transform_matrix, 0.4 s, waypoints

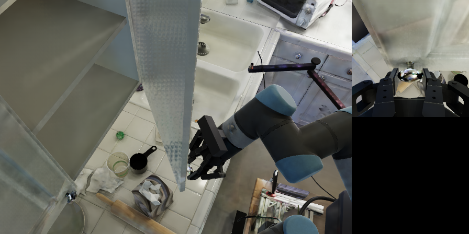R 378 10 520, 52 37 -77, 59 -81 0, 32. Camera 327 313 1263, 15 -50 -85, -96 -29 0
matrix: 0.625 0.585 0.517 0.378 0.453 -0.811 0.371 0.010 0.636 0.002 -0.772 0.520; gripper: 0.032

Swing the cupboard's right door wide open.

matrix: 0.573 0.666 0.477 0.353 0.514 -0.746 0.424 -0.015 0.639 0.002 -0.769 0.521; gripper: 0.000
